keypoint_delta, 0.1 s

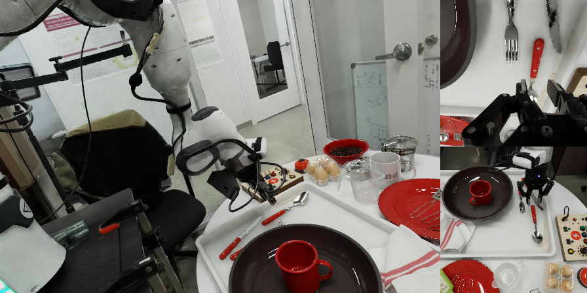R 23 458 680, 30 94 15, -47 1 88, 36. Camera 551, -10 35 93, 96 27 0

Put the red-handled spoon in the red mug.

R503526509503497507508496499
